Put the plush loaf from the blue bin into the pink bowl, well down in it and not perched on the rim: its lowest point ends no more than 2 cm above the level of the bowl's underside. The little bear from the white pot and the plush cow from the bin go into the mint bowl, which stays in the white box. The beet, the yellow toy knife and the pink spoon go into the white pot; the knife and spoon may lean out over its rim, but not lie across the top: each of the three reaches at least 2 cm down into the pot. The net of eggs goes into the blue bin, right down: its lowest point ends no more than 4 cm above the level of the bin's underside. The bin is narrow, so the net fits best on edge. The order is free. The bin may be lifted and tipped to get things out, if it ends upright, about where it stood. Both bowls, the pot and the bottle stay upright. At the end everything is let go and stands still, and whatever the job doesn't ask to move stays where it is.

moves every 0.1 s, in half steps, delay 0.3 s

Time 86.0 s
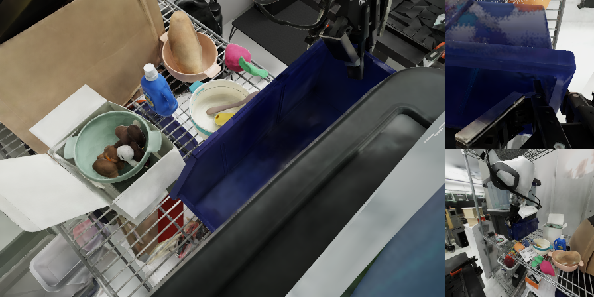C564 R549590325527589465570507571015e617466397

R414494420490504503490
R423492429490504501490
R421492431490504503490
R419494431490504501490
R426512439488504503490
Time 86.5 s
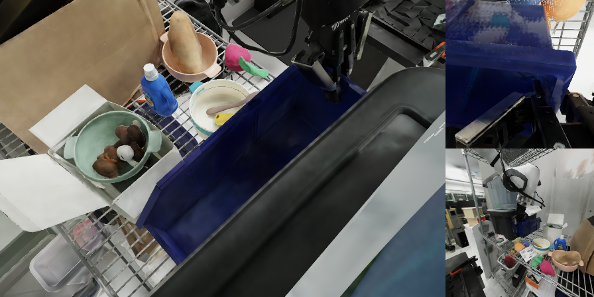C564 R538591313527590465570507571015e611475390

R432530444488504503490
R450556461488504501490
R463566473490504501490
R468552479488504501490
R468542485486504503490
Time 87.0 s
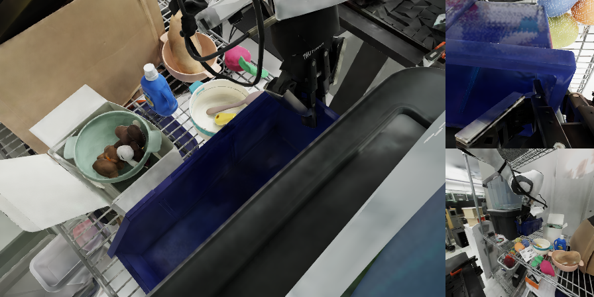C564 R531594307527590465570507571015e606484385

R469532487486504505490
R469528489485502507490
R469520489487502509490
R471520491487504509490
R473518495487504507490
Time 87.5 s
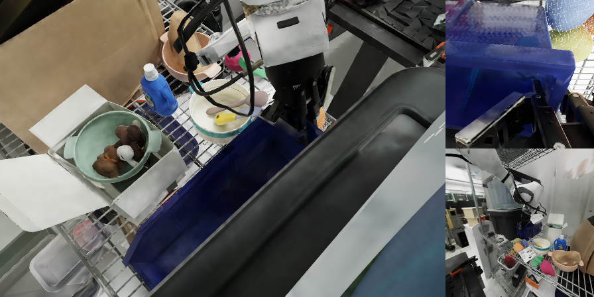C564 R531606306529589466571504571015e603491382

R478520496487504507490
R478522500489504507490
R480524502488504505490
R482524504490504505490
R482522504490504505490
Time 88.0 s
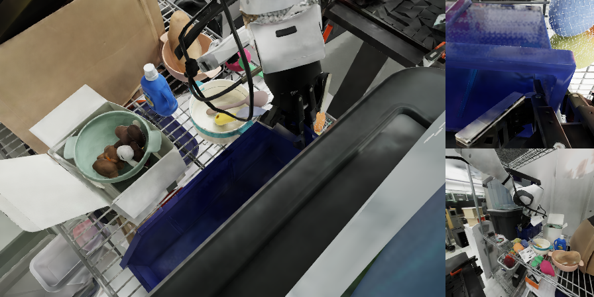C564 R531609306528589465570505571015e602492382

R482518502490504505490
R482514502490504505490
R482510500491504507490
R480510500491504507490
R480510500491504507490
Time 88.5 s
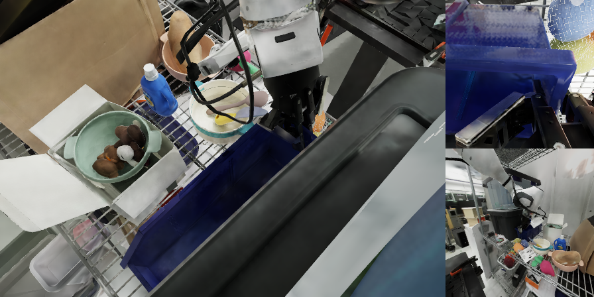C564 R531611306529589465570505571015e602493381

R482508502490504505490
R486508505494504505490
R491508509
R491508509
R491508509
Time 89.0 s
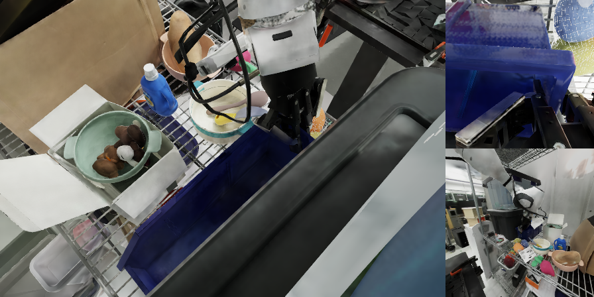C564 R530611305527588461571509570015e601493382

R491508509
R491508509
R491508509
R491508509
R491508509
R491508509
R493508509500502504540
R493508509500502504540
R493508509500502504540
R496500504500500500540
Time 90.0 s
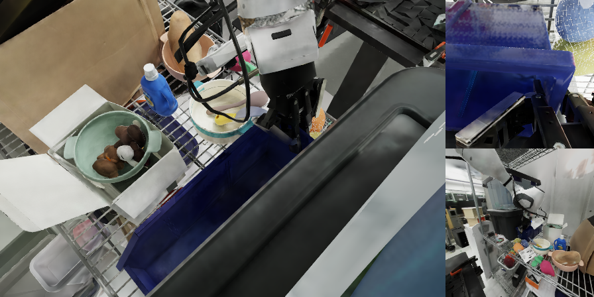C564 R530611305527588461571509570016e601493382

R498494498498500500540
R498492496498500500540
R500492496498500500532
R500492496500500500522
R500492496500500500513
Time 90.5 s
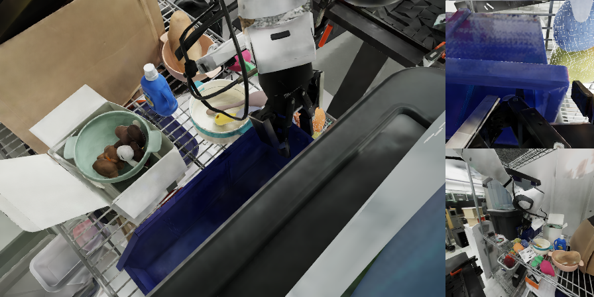C564 R529613307525589461571510569058e601493382

R500492496
R502494498
R502496500
hold
hold
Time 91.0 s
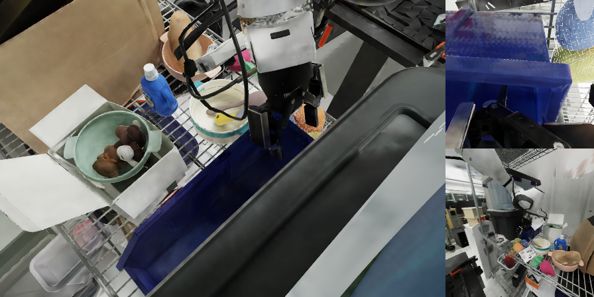C564 R528613306525588460571511569084e601493382

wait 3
R495470515
R487442529
R490428547498514498500
R500424564496528496500
R515440571495542494500
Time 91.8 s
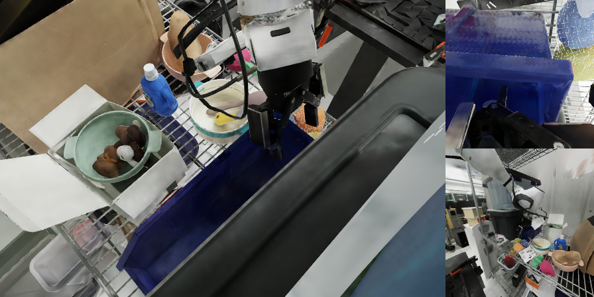C564 R528611306524588460571512569084e601491383

R527456568493550495500
R535470567492552497500
R538476565494554497500
R540478564494554499500
R540478562494556499500
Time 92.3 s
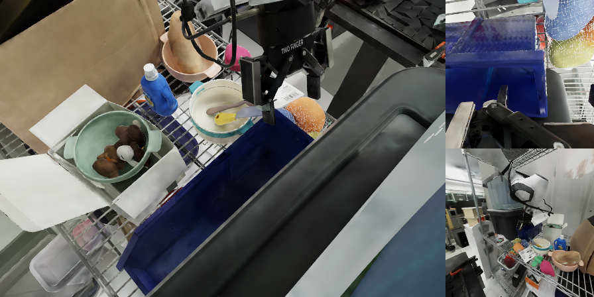C564 R526600314517586452583514554084e605480389

R540482562494556501500
R542488562496556500500
R546496560498554500500
R548502558500554502500
R548510556502552504500
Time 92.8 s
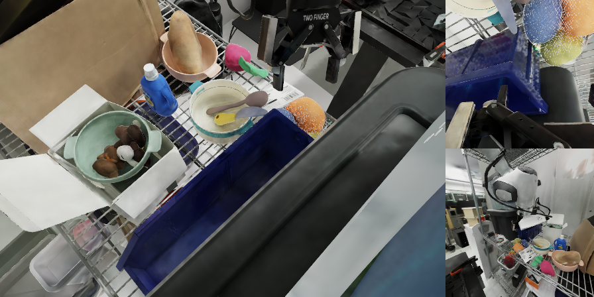C564 R531598324497583444597516519084e613469396

R548516556503550506500
R545524554503550508500
R543528554505550508500
R535538547503548506500
R524544538500542504500
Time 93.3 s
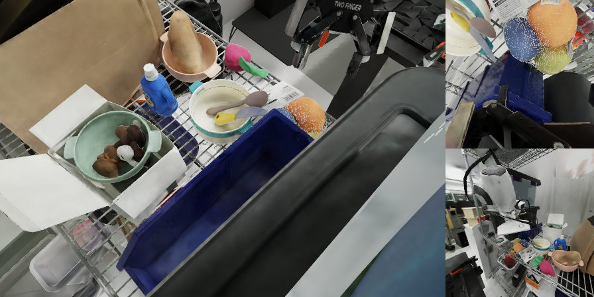C564 R539600331479582447598517487084e619465398

R507540529502532504500
R492544525502526504500e537536442
R484542518502520504500e538540438
R483540508500516504500
R484538504498514504500
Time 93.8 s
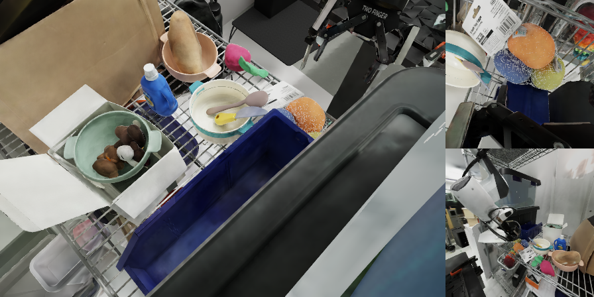C564 R548607337464581454589516458084e625466393

R482532502496514502500
R478526502496514502500
R476522500496512504500e534538455
R476520498496512504500e540540452
R480520496498510504500
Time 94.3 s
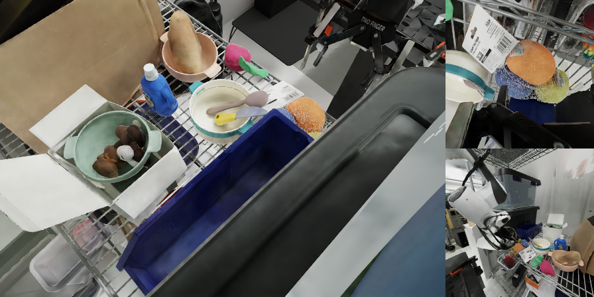C564 R549613339461581456586515451084e630471386

R486518497498508502500
R482512500500506504500
R476504500
R474498498
R476498496
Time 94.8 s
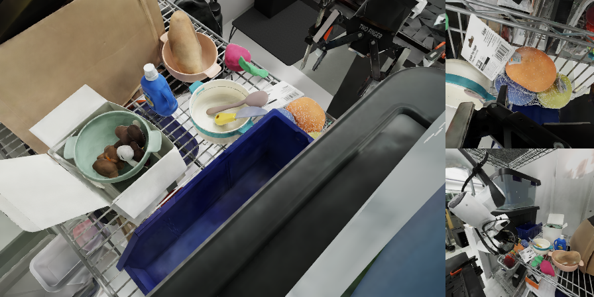C564 R549616338459580457584514447084e634474382

R478498496
R482500498
R488502497
R494504499
hold
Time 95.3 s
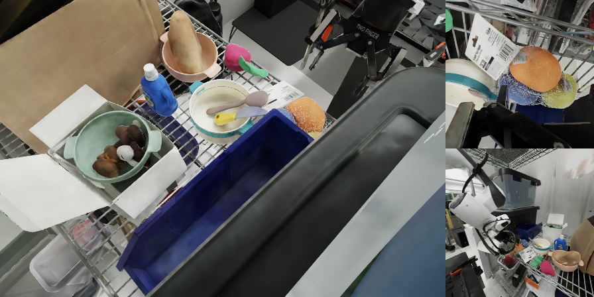C564 R547616339457580458583516446084e634475381

hold
hold
hold
hold
hold
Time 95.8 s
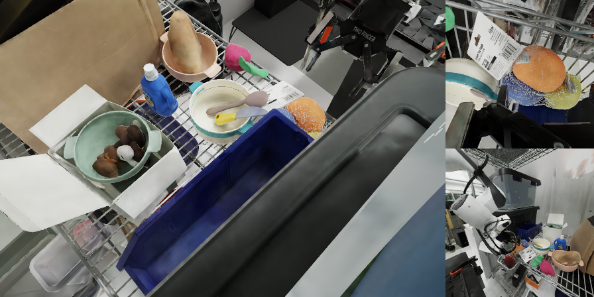C564 R546616338456580458582517446084e635477379

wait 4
R491518487
R479538474
R478538478
R474554476
R472560477e492566455
R471560475e494568454
R480552480
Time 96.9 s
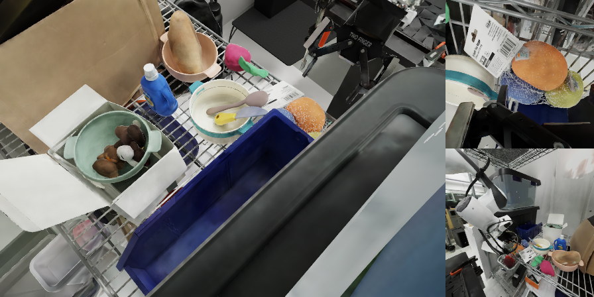C564 R544618336456579457582516446084e634479378

R482546484
R485542485504500498500
R487536485
R489534487e498538478
R489534489e498538480
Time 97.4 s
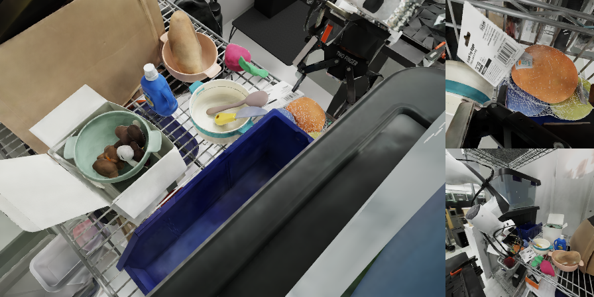C564 R540625332455578457582516444084e634487372

R489534491
R489532491
R489528493
R491524495
R494520499
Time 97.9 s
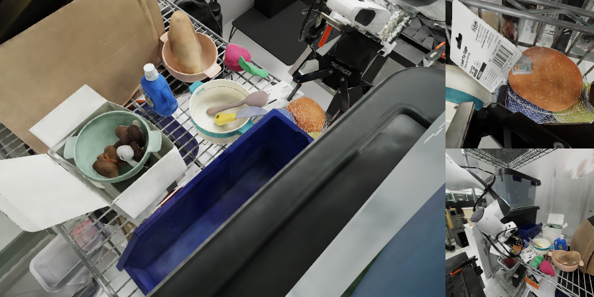C564 R538628329455578457581515444084e634492369

R496516500
R496514502
R496512502
R498512502
R498512502
